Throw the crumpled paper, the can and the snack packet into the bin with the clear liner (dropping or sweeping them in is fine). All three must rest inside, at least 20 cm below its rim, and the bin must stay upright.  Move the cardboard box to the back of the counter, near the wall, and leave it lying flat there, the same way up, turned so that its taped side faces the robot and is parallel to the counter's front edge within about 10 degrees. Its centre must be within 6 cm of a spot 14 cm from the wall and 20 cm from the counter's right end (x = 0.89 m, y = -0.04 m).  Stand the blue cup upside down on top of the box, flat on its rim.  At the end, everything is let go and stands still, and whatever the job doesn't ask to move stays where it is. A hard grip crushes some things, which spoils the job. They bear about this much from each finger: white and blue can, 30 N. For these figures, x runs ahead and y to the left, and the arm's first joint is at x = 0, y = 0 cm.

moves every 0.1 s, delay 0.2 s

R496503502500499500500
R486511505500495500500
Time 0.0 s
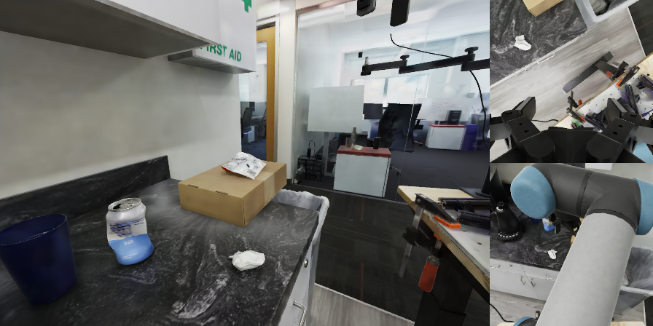C515 R551469335503600497585499552085

R471525510500490500500
R456540512500485500500
R445554512500481501500
R439566508500478501500
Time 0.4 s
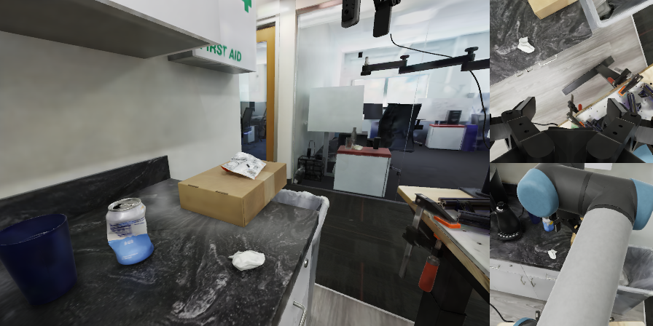C515 R540478339502600498578500563085

R437577501500476501500
R438585493500474500500
R443590485500473500500
R451590478500474500500
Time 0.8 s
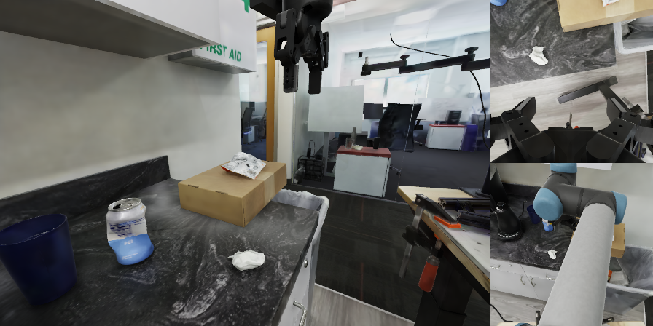C515 R519501340501600499559501581085

R460587473500476500500
R470579471500479500500
R480568473500482500500
R488552477500486500500
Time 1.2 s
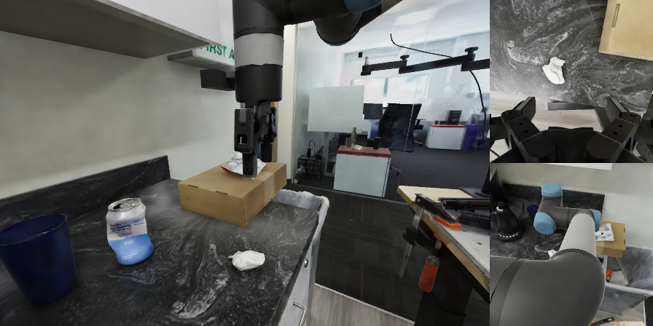C515 R502532332500600499532501595085

R495534484500491499500
R499516492500496499500
R502506497
R503503499
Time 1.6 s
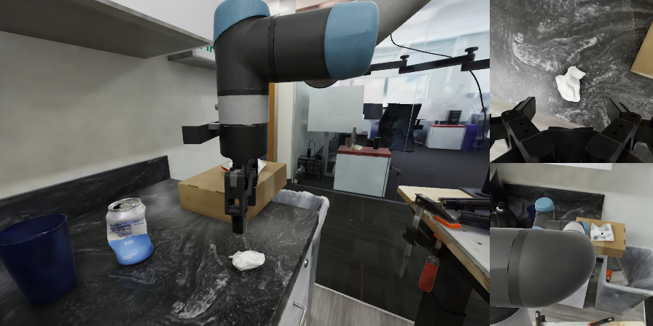C515 R499545326499600500519500598085

R503503499
R503503499
R502502499
hold
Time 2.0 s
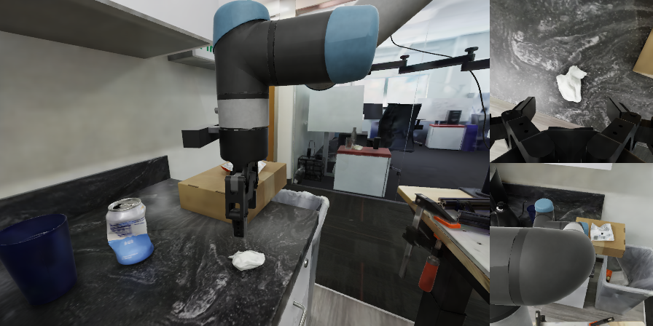C515 R499546325500600500519500598085

hold
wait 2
R498512500
R495539501
R495562501
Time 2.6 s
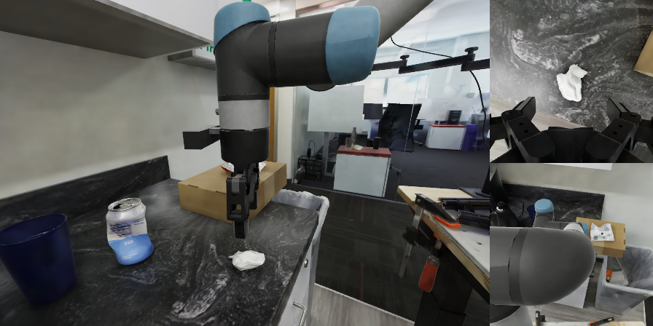C515 R499547325500600500519500598085

R498558500
R500531499
R500509499
hold
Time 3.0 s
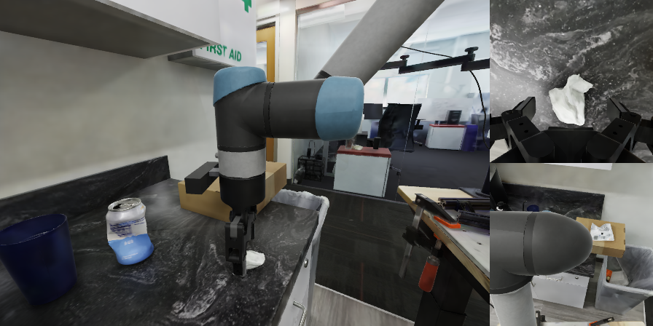C515 R498565326500600500519500598085

hold
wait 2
R500499500500500500460
R500499500500500500460
R500499500500500500460
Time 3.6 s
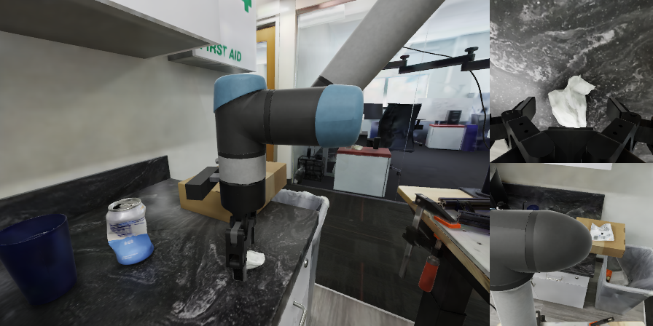C515 R498565325500600500519500598082

R499499500500500500460
R499499500500500500460
R500499500500500500460
R500499500500500500460
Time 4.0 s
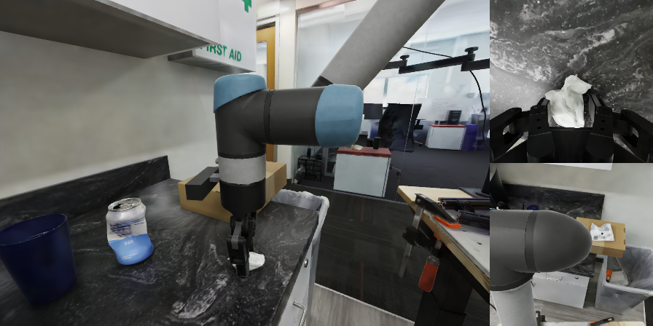C515 R498565325500600500519500598042

R500499500500500500460
R500487501
R500475501
R500455503500505501490
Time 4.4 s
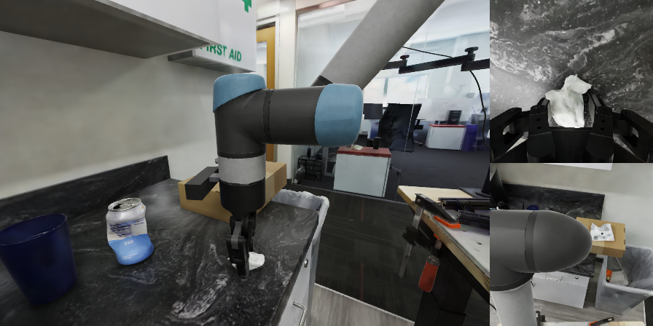C515 R498565325501600499519500598042

R500445505501510501490
R503439513501516501490
R506442520500518500490
R510446530500520500490
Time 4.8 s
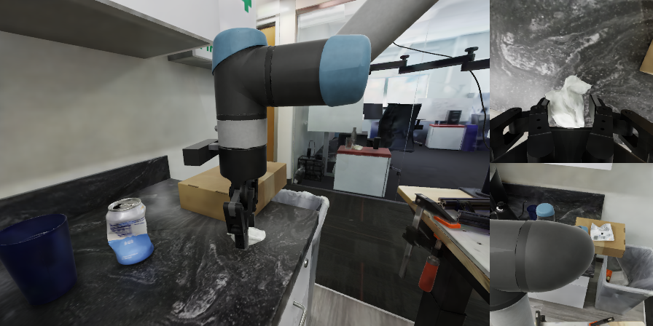C515 R499547327500600500529500596042

R511449536500520500490
R511456536500519500490
R510461533500517501490
R506477519500510501490
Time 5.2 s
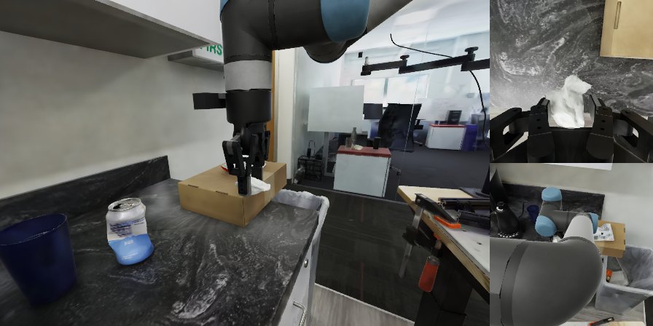C515 R503529338501600500551500586042

R503490509500504501490
hold
hold
hold
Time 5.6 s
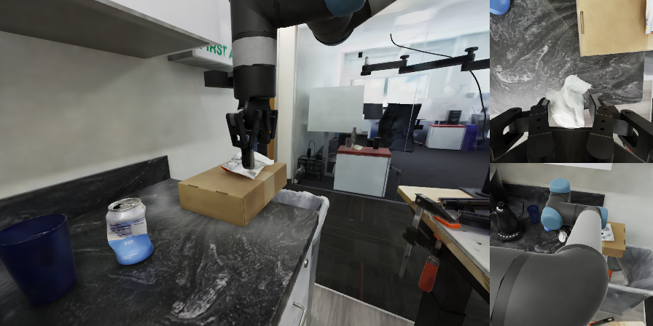C515 R504523343500600500559500581042

hold
R499499507500503500490
R498498527500511500490
R498498556500523500490
R501498586500535500490
R509499609500543500490
R521500626500549500490
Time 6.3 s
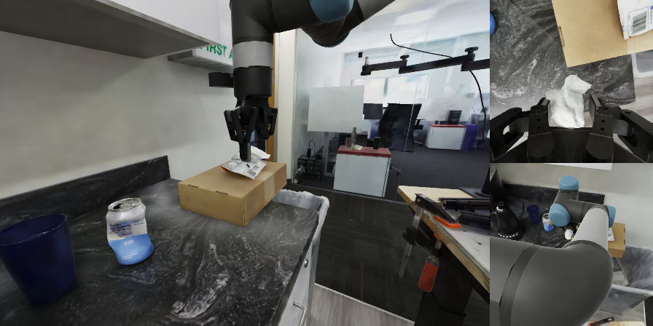C515 R504522360500600500576500565042

R535502635499553500490
R548503636499555499490
R559504630499553499490
R566505616500548499490
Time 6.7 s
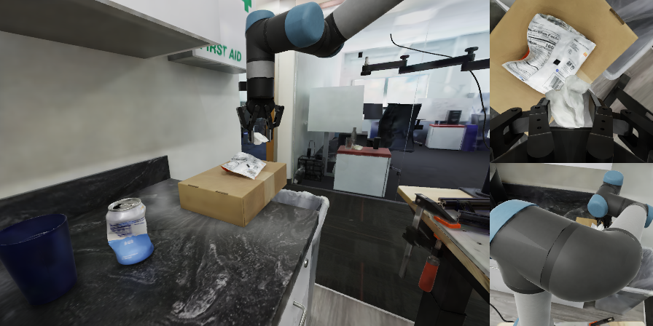C515 R515521407499600500600501505042

R566505597500542500490
R556505572500532500490
R537505545499520500490
R517504520499509500490
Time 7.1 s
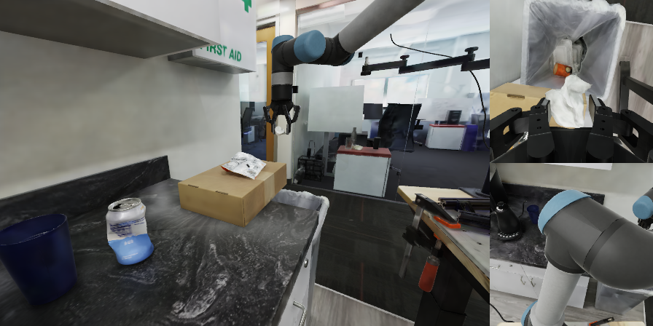C515 R537522444500600500588500452042

R504503505
R500503500
R500503500
R500503500
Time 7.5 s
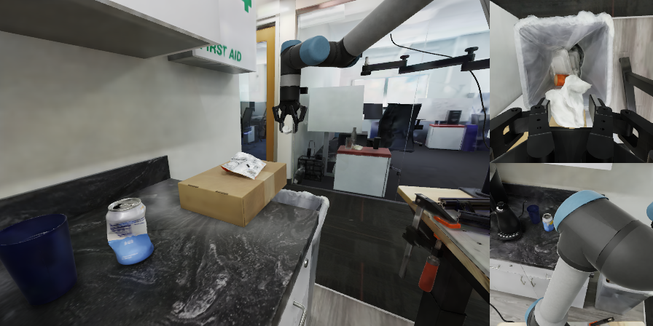C515 R542523449500600500584500446042

R500502500
hold
hold
hold
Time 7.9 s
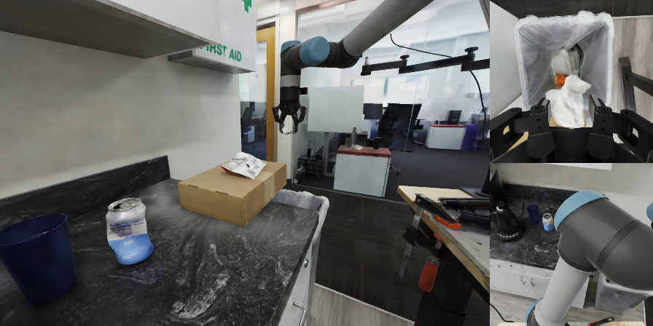C515 R542523449500600500584500446042

R500500500500500500540
R500500500500500500540
R500500500500500500540
R500500500500500500534
R500500500500500500521
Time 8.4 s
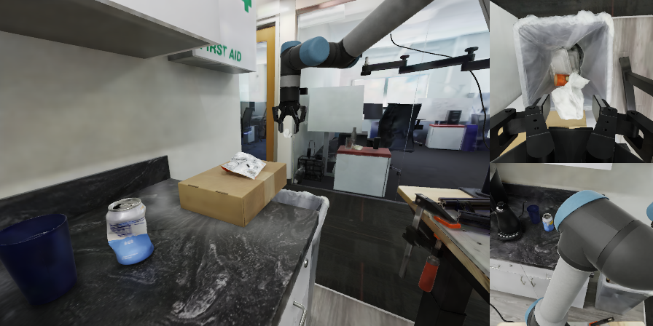C515 R542523449500600500584500446064

R500500500500500500509
hold
hold
hold
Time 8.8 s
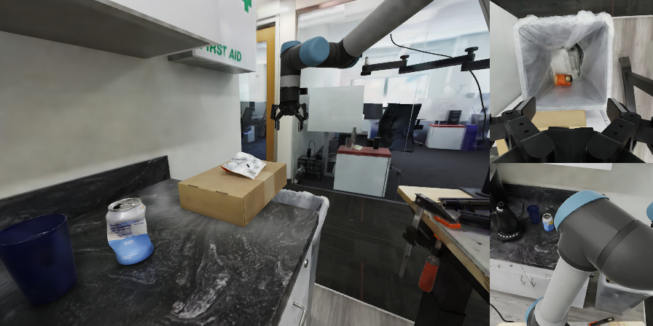C515 R542523449500600500584500446085

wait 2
R494500496
R479502486502502501500
R457506471503504502500
R437508454504506503500
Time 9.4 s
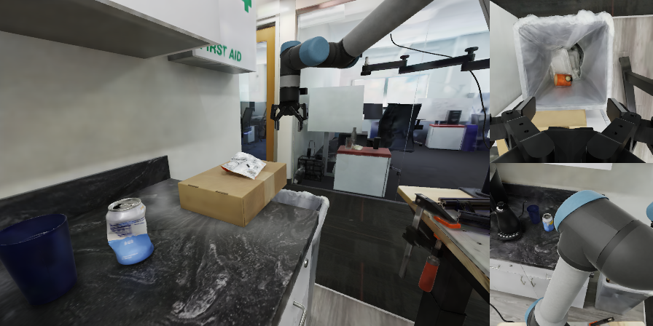C515 R539524448500600500584500445085

R425508439504506504500
R420509426504507505500
R421509416503508506500
R426508412503508507500
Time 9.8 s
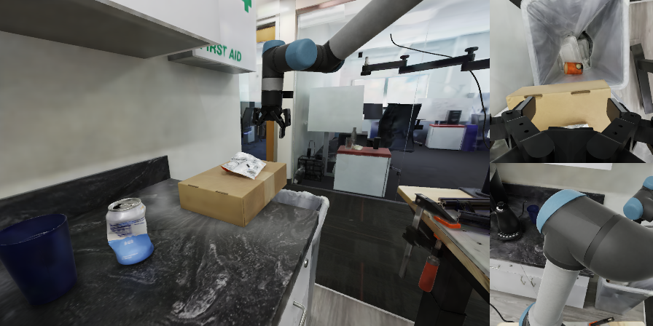C515 R511528424495600505578508438085

R436506413502507507500
R449505421501506507500
R463502436500505505500
R478500458500503504500
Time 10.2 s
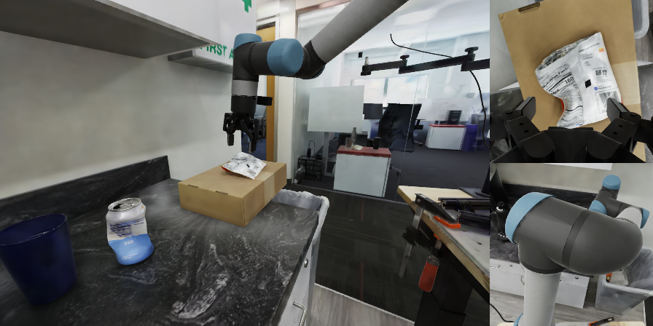C515 R490531397488599508572514432085

R490498480
R498497494
R500497499
R500497499
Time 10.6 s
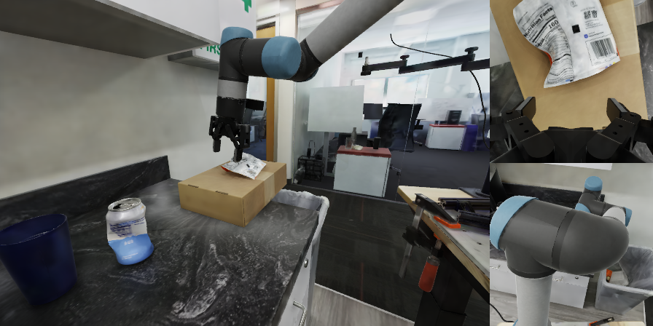C515 R485532387485599508569516430085

R500497499
R500497499
R500498499
hold
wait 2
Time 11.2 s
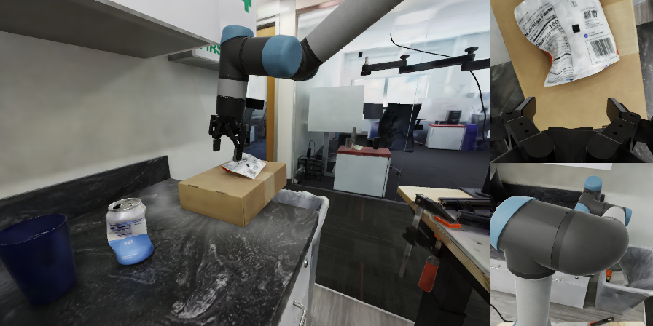C515 R485532387485599508569516430085

hold
R496516498498500495500
R489548495493499487500
R487562493491499483500
R492543495494499489500
R498514498498500496500
hold
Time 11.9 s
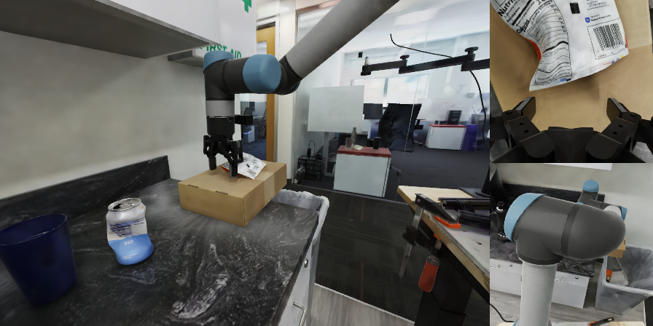C515 R481547385500600500571500430085

hold
R499502501
R499502501
hold
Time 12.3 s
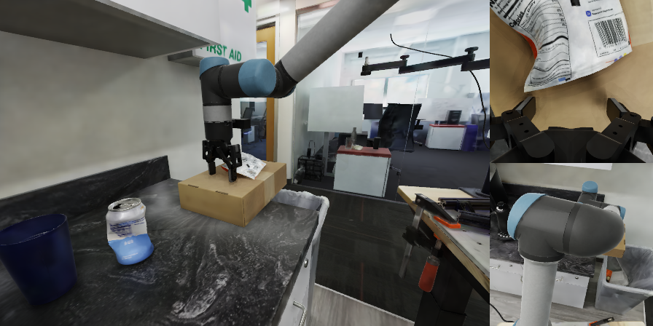C515 R481547385500600500571500430085

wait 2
R503501507500499500500
R512500524500497500500
R525500548500493500500
R540499569500490500500
